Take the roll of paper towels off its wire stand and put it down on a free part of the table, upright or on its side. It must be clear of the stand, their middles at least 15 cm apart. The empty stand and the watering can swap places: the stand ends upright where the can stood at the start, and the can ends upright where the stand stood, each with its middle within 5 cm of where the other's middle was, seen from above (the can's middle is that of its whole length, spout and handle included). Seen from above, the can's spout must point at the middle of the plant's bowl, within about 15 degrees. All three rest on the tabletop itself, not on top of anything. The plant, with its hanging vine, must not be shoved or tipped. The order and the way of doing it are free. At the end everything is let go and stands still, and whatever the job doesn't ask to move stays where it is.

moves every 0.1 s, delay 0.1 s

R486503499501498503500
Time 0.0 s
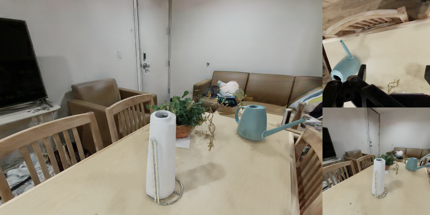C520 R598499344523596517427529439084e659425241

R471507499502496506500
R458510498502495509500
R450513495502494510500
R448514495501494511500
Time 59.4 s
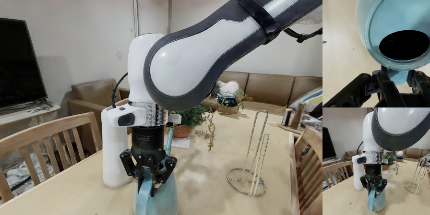C520 R491582321496598482595498470026e596467299

R500500496501496501490
R501500497501497501490
R502499498
R502498499
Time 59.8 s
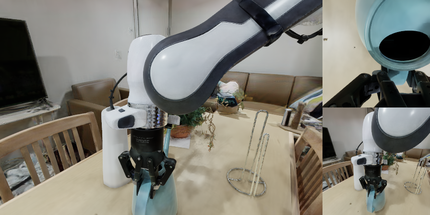C520 R490582320496598483596500473026e596467299

R503498500
R502497500
R502497501
R502497501
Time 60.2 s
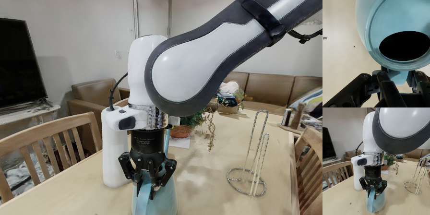C520 R490583319495598483597500474026e596466299

R501497501
R501497500
R500497500
R500498499
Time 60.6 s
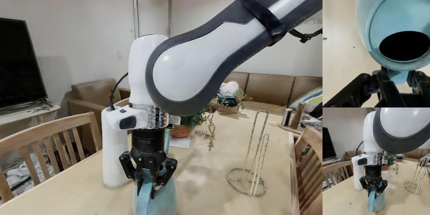C520 R491582320495599484597500474026e596466299

hold
hold
hold
hold
R500500499499500499524
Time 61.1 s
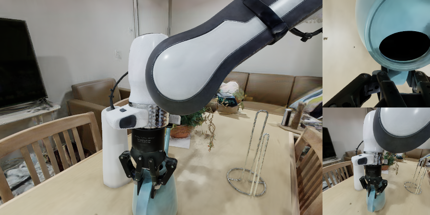C520 R491582320495599484597500474026e597466298

R500500499499500499524
R500500499499500499524
R500500499499500499517
R500502499499501500509
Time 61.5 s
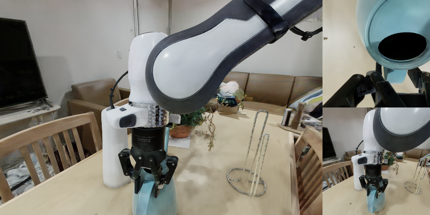C520 R491581320495599484597500474045e597465298

R499502499
R499503499
R499502499
R499502499
R499502499
R499502499
R499502499
R499487499
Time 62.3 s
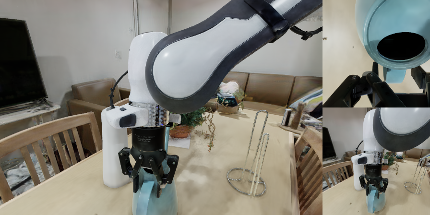C520 R491582320496599484596500474050e597465298

R499471499
R501450501500503500500
R506433503500505499500
R516428506501512499500
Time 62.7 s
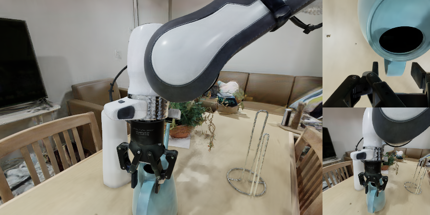C520 R490575320495598483596500472050e598463298

R524430508501518499500
R535439510501523499500
R543446510501525499500
R550453511501526498500
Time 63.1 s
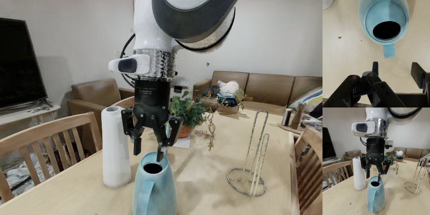C520 R493556323491598484589501455050e605453294

R554457512501526499500
R555464513501525499500
R554469514502524499500
R546477512503520500500
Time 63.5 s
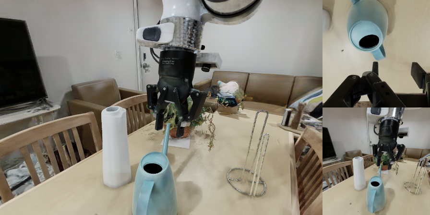C520 R505543328489598484575498434050e615442289

R545481513503519500500
R546483513503519500500
R544485514503518500500
R547486516503518501500
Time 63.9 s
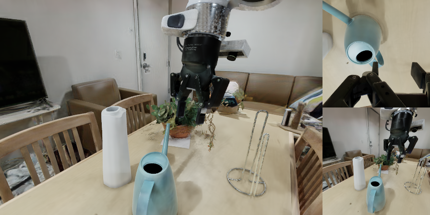C520 R517538332487598487561497421050e623435283

R548487517503519501500
R549489516503518501500
R551490517503519501500
R551491517503519501500
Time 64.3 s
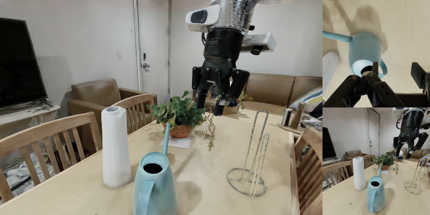C520 R531535338485598489544497410050e630430276

R550492516504518501500
R551493516504519501500
R551493516503519500500
R549493516503518500500
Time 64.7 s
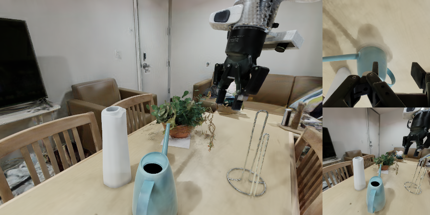C520 R543534343484598492529497404050e635428271

R549492517503518501500
R549493517503519501500
R547493516503519501500
R548493516503519501500
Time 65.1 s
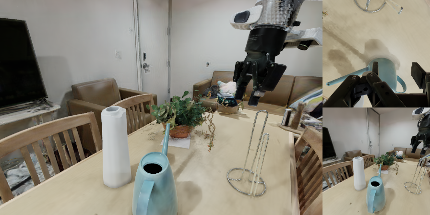C520 R558533349484599496509497400050e640426266

R547492516503518501500
R544493515503517501500
R533493510503513501500
R528494508503511501500
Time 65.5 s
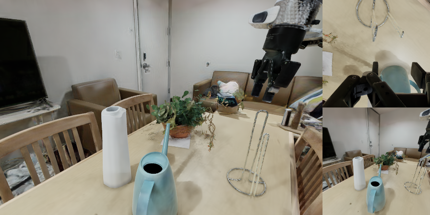C520 R569532353484599498494497400050e643425262

R524494507503510501500
R522495507503509501500
R521495507503508501500
R518495506503507501500
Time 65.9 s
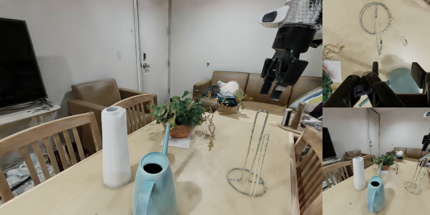C520 R575532356484599500484498401050e644425260

R516495505503506501500
R514495505503505501500
R513495504503505501500
R513496504503505501500
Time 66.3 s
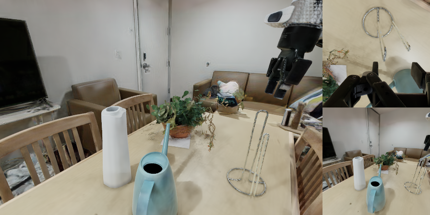C520 R579532357484599501479498402050e645424259

R512496504503504501500
R509496503503503501500
R507496502503502500500
R505496501
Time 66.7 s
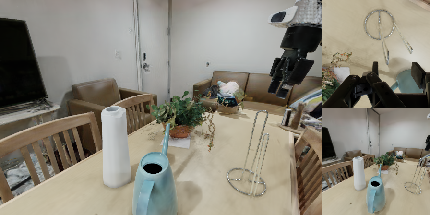C520 R581532358484599502476498403050e645424258

R504496501
R504496501
R504496501
R504496501
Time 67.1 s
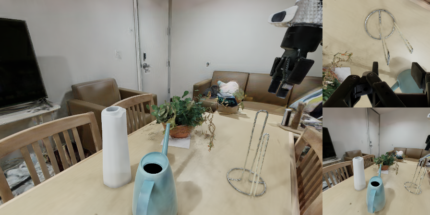C520 R582531358484599503475499403050e646424258

R504497500
R503499500
R502500501
R501501501
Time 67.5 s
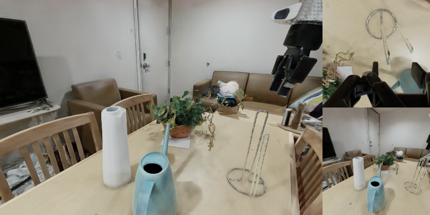C520 R582530358483598505475500403050e646424256

R501501502
R501501502
hold
hold
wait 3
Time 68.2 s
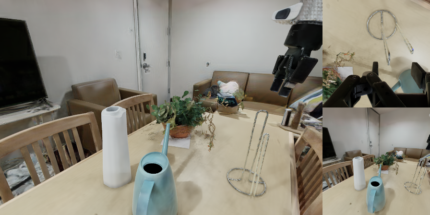C520 R583530358483599505475501403050e646424256

hold
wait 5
R498499501
R498499501
hold
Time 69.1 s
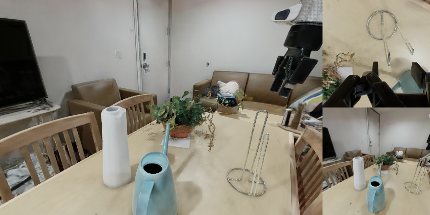C520 R583531358484599505475501403050e646424256

hold
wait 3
R494512501
R488523503499501500500
R485532503
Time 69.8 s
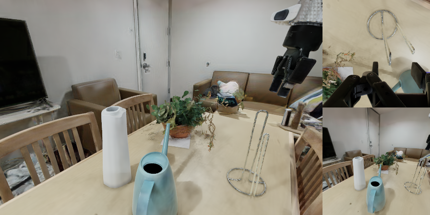C520 R582531359484599505475501403050e646424258

R484535503
R487528502
R490523501
R493518500
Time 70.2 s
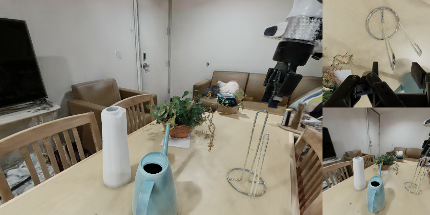C520 R579541360484599504474499403050e643425265

R494514500
R495513499
R496512498
R496511498
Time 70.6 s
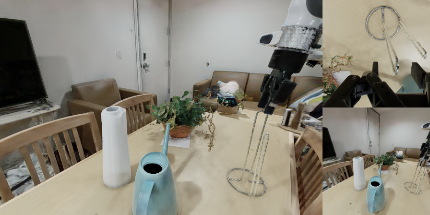C520 R578545361484599504474499403050e642426268

R497510497
R497509497
R498509497
R498507496
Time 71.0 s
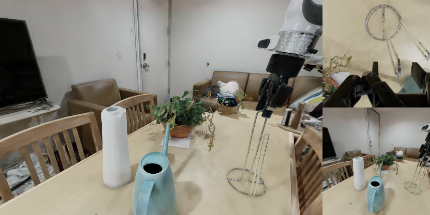C520 R577548361484599504474499403050e641426270

R499505496
R499503496501500500460
R499502496501500500460
R499502496501500500460
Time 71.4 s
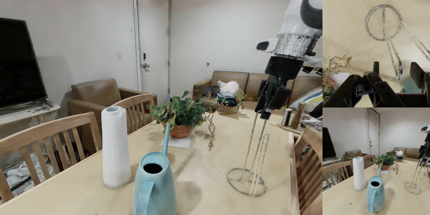C520 R576549361484599504474499403043e641427271

R500501496501500500461
R501501496501500500470
R502500497500500500479
R502499498500500500487
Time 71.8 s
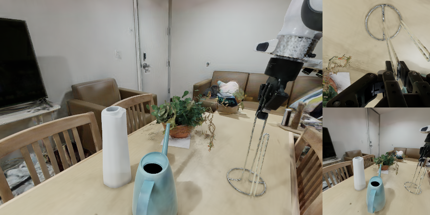C520 R576550360484599504474500403006e641427271

R502498499500500500494
R502498499500500500494
R502498499500500500494
R501498499
R501498500
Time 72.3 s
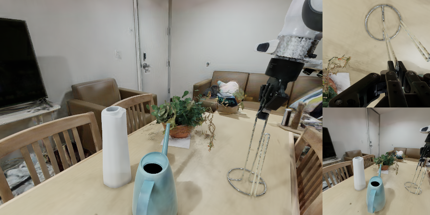C520 R576550360484599504474500403006e641427270

R500498500
R500498501
R500498501
R500498501
R500498501
R500498501
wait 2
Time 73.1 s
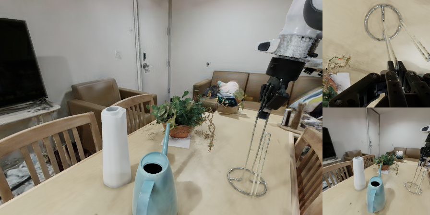C520 R576549360484599505474500403006e641426269

R501485501
R502470502
R516458514
R529452525
R538464532
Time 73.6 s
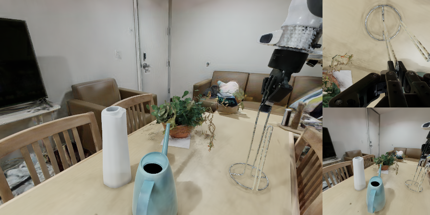C520 R578542361484599505473500404006e642426267

R542479535
R540492535
R527500525499497500494
R524503527499497500494
